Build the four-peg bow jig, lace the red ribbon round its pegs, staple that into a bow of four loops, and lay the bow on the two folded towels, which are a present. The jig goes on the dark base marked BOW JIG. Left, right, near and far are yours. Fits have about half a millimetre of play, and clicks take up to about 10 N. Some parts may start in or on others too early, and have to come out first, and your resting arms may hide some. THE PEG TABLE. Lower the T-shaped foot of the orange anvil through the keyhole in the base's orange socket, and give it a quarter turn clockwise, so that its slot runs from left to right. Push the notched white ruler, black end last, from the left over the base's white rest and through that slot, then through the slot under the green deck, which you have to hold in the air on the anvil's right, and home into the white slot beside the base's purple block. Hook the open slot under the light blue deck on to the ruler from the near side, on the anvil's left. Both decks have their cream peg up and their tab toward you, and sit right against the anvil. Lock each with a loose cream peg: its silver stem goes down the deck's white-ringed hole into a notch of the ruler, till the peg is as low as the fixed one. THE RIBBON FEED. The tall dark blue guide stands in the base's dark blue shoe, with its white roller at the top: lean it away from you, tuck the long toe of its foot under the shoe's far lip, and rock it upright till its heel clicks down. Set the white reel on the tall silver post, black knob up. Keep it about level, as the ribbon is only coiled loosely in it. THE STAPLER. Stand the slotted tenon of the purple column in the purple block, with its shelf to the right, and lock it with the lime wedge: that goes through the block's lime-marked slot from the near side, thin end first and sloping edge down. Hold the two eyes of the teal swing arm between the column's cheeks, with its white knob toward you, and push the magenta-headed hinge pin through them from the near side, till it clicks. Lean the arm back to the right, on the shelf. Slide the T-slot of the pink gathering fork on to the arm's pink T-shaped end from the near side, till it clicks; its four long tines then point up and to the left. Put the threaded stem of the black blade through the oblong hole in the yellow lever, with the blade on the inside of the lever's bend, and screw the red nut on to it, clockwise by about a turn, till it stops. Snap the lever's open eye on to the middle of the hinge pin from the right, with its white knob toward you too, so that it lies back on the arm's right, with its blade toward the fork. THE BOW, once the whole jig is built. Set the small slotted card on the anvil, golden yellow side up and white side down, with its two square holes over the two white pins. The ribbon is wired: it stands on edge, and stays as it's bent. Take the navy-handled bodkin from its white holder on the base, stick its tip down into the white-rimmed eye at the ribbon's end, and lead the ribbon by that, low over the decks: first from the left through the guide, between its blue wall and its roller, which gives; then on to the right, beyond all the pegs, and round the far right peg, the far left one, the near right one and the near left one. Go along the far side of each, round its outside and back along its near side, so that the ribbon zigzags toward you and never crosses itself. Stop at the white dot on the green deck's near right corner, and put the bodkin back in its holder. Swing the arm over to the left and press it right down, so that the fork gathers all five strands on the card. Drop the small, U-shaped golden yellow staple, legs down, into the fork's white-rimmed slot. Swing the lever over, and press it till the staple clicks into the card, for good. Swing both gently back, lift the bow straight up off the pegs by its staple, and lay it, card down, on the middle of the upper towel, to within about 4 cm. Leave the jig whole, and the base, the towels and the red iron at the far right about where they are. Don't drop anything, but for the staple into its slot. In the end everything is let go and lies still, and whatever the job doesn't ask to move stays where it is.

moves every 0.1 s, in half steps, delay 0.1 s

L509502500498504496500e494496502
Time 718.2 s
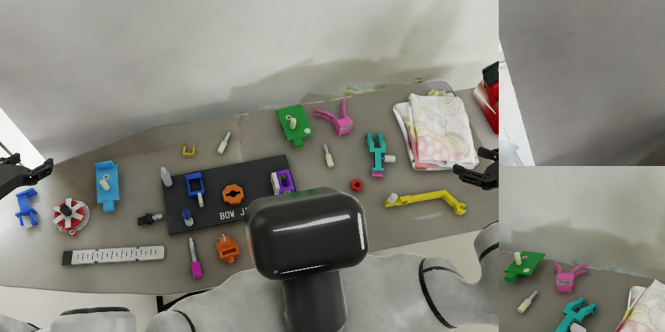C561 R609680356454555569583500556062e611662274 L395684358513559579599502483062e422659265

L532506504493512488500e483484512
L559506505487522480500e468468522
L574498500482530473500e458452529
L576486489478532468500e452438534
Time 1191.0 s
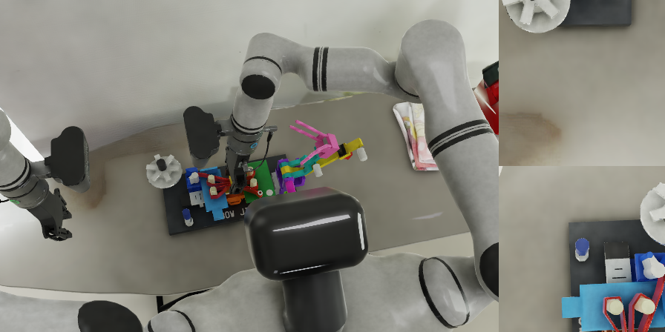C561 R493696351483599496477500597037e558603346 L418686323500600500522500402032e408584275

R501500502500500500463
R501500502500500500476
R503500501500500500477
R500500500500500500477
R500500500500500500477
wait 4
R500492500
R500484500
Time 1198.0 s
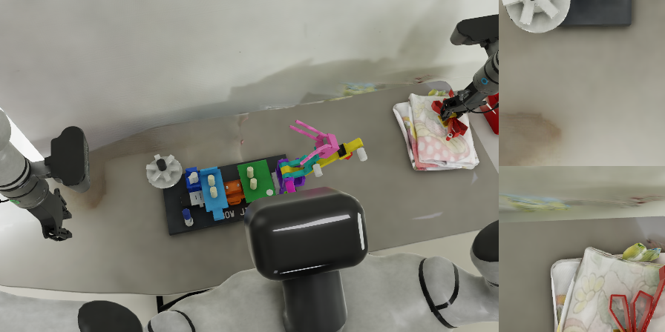C561 R615696394497598517598500521025e622602329 L418686323500600500522500402032e408584275

R501512497
R501512497
R502512499
R502512499
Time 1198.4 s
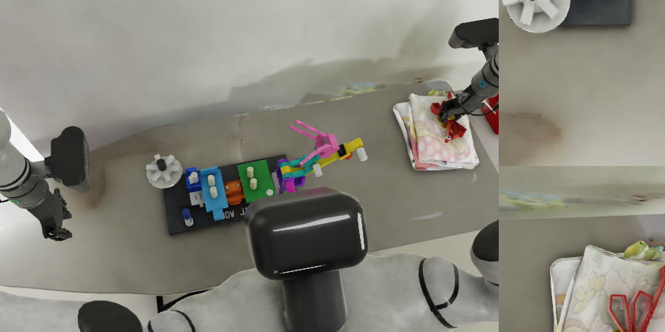C561 R615698394497598517598500521025e622603329 L418686323500600500522500402032e408584275

R502508499
R501504497
hold
hold
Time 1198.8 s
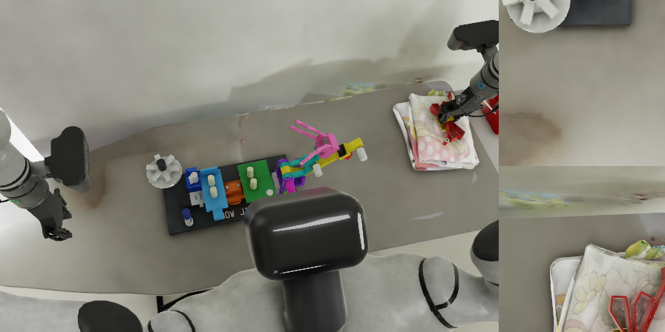C561 R615699394496598517598500521025e622604329 L418686323500600500522500402032e408584275

hold
hold
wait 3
R500500500500500500514
R500500500500500500510
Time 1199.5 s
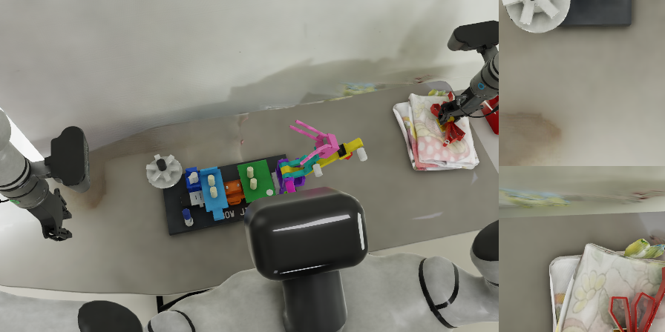C561 R615700394497599517598500521025e622604329 L418686323500600500522500402032e408584275

R500500500500500500508
hold
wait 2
R502488499
R501476497
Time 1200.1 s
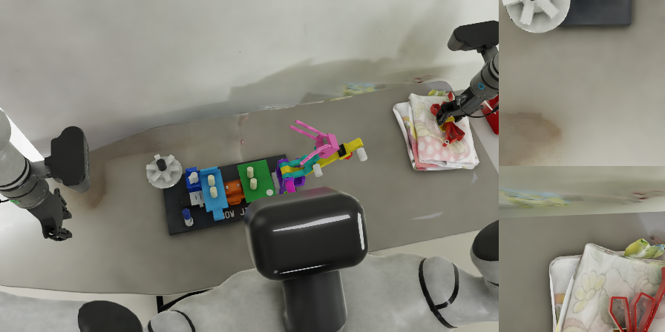C561 R615700394497599517598500521034e622604329 L418686323500600500522500402032e408584275

R500470496
R497470497
R498470496
R497468497
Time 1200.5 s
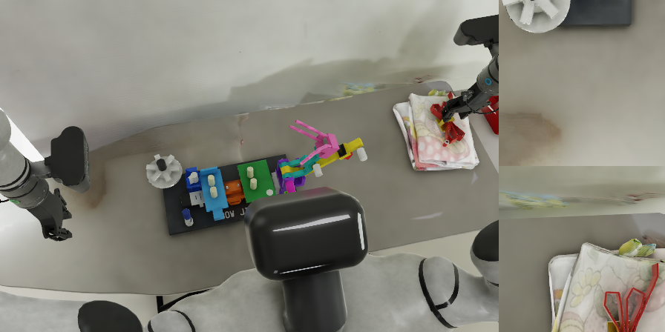C561 R616695393497599517598499521034e623601327 L418686323500600500522500402032e408584275

R497468497
R497470497
R497468497
R497468497
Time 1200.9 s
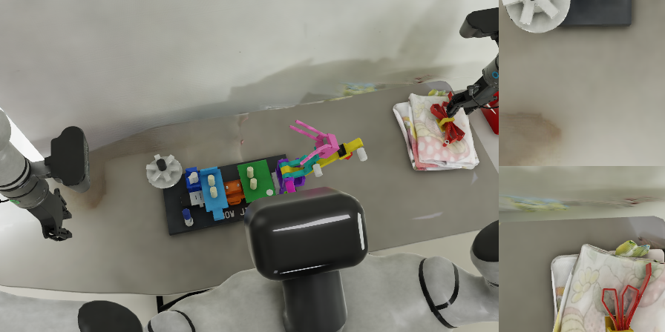C561 R616689391497599517598499521034e623597326 L418686323500600500522500402032e408584275

R497468497
R497470497
R497480499
R496492500
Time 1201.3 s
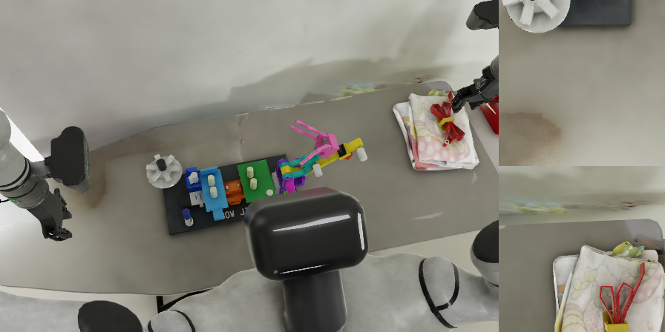C561 R616683391497599517598499520034e623594325 L418686323500600500522500402032e408584275

R496498500
R496498500
R496498502
R496498502
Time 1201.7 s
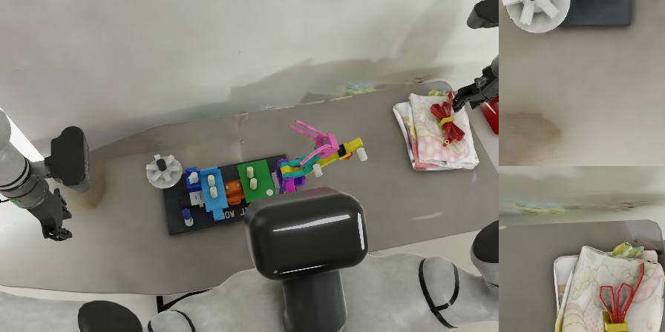C561 R616683391497599517598499521034e623594325 L418686323500600500522500402032e408584275

hold
hold
hold
hold
